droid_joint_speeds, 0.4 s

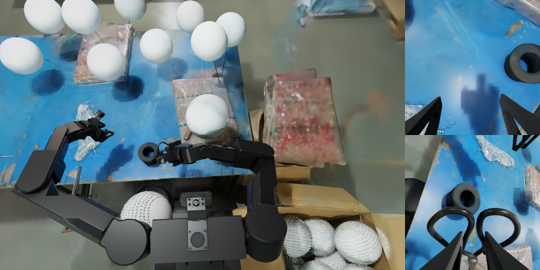R joints -59 12 72 -106 -31 23 58, 369 143 252, 33 69 -65, 79 17 58, 26. L joints 92 -63 -114 60 83 -46 -27, 516 441 224, 42 -41 -81, -69 -72 0, 67. Camera -24 -21 1209, 44 -1 -90, -4 -100 -1

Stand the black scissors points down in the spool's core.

[0.25, -0.24, -0.17, 0.28, 0.05, -0.46, -0.11, 1.00, 0.00, 0.00, 0.00, 0.00, 0.00, 0.00, 0.00, 0.32]
